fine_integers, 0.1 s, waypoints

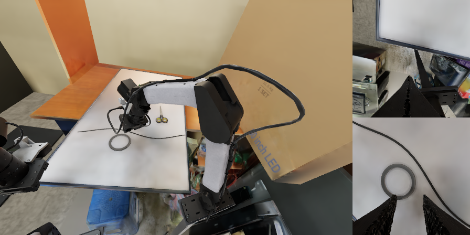R 351 14 102, 25 27 -93, 37 -91 -17, 43. L 169 282 114, 6 -2 -100, -13 -99 1, 0. Camera -77 15 566, 67 -34 -66, -33 -93 16
35050,1421,10197,-28360,-5144,-4372,4346,16888,28219,11380,31207,-2069,945,0

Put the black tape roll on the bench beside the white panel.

36732,1565,7932,-30031,-4542,-5244,4432,16915,28232,11357,31193,-2109,932,0
